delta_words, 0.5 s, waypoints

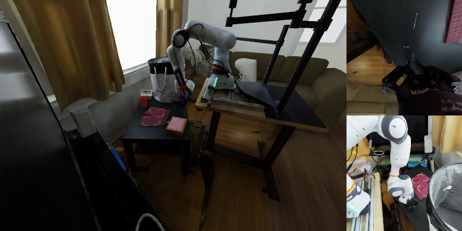R 81 721 1236, 8 98 16, -91 1 42, 27. Camera 744, 0 55 83, 100 0 0

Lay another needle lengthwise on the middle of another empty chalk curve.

R left 3 down 11 away 1 ccw 1 close 1
